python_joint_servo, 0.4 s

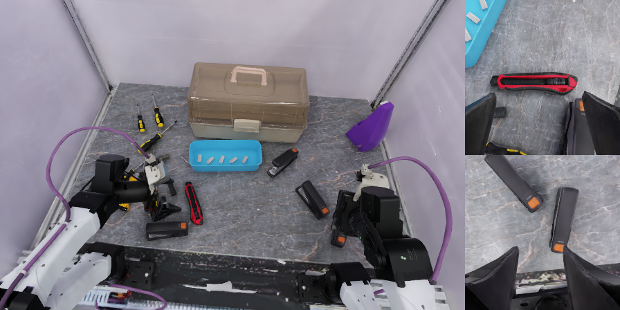R joints 8 28 42 -59 10 11, 157 -303 176, 71 -7 -70, -11 -99 -1, 48. L joints -5 48 24 -20 52 37, 202 164 131, 37 -83 -42, -91 -41 0, 89. Camera -127 -19 854, 55 3 -83, 7 -100 1
right.servo_j([0.136, 0.486, 0.734, -1.038, 0.173, 0.191])
right.gripper.move(0.048)
left.servo_j([-0.085, 0.829, 0.427, -0.357, 0.909, 0.649])
left.gripper.move(0.089)

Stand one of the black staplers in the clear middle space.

right.servo_j([-0.103, 0.455, 0.545, -0.875, 0.067, 0.071])
right.gripper.move(0.054)
